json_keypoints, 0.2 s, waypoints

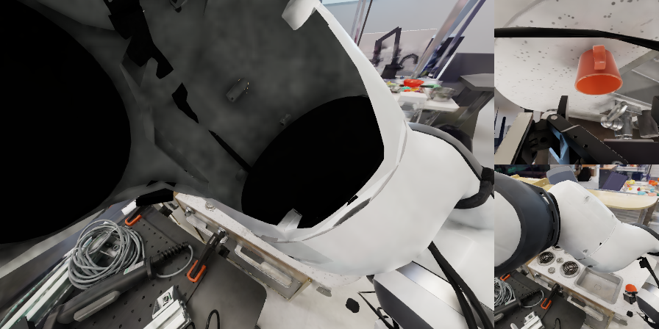R 571 -414 76, 51 41 -76, -62 79 2, 83. Camera 291 -296 574, 58 44 -68, 55 -83 -7
{"arm": {"points": [509.6, -463.9, 166.5, 602.3, -454.8, 75.0, 539.1, -373.9, 76.6]}}

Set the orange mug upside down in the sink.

{"arm": {"points": [540.2, -444.7, 118.3, 632.4, -438.0, 26.1, 569.5, -356.5, 26.6]}}
